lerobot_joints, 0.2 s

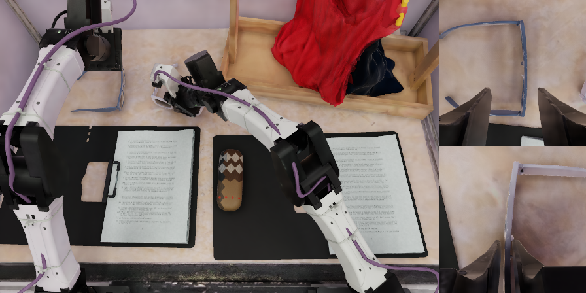R joints 36 152 128 -19 -26 -30, 497 128 28, 27 75 -60, 96 -27 10, 12. L joints -4 128 117 -41 -9 -1, 557 291 137, 62 10 -78, 3 -99 -11, 46. Camera 3 -17 841, 41 3 -91, 1 -100 -3
{"right_j1.pos": 36.0, "right_j2.pos": 152.2, "right_j3.pos": 128.4, "right_j4.pos": -18.9, "right_j5.pos": -26.4, "right_j6.pos": -30.2, "right_grip.pos": 14, "left_j1.pos": -4.1, "left_j2.pos": 127.9, "left_j3.pos": 117.2, "left_j4.pos": -41.1, "left_j5.pos": -8.6, "left_j6.pos": -0.8, "left_grip.pos": 52}

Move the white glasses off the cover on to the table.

{"right_j1.pos": 35.7, "right_j2.pos": 151.1, "right_j3.pos": 128.0, "right_j4.pos": -19.4, "right_j5.pos": -27.3, "right_j6.pos": -30.4, "right_grip.pos": 64, "left_j1.pos": -4.1, "left_j2.pos": 127.9, "left_j3.pos": 117.2, "left_j4.pos": -41.1, "left_j5.pos": -8.6, "left_j6.pos": -0.8, "left_grip.pos": 53}
